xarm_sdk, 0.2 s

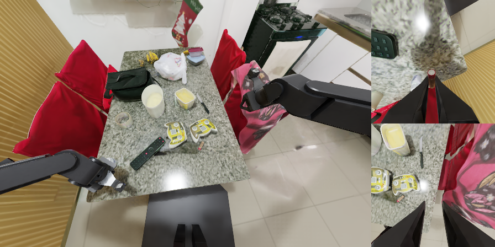R 539 -218 218, 39 14 -91, 34 -94 1, 34. L 278 349 60, 3 20 -98, -91 42 5, 13. Base. Camera 218 24 594, 52 1 -86, 2 -100 0
right.set_servo_cartesian([538.6, -218.1, 217.8, 179.6, -24.5, 20.1])
right.set_gripper_position(290)
left.set_servo_cartesian([277.7, 349.4, 60.2, 176.8, 11.2, -115.4])
left.set_gripper_position(111)
base.move(0.0, 0.0, 0.0)

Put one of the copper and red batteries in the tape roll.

right.set_servo_cartesian([538.7, -218.1, 217.7, 179.4, -24.5, 20.2])
right.set_gripper_position(302)
left.set_servo_cartesian([286.8, 348.5, 90.3, 176.1, 8.6, -108.6])
left.set_gripper_position(0)
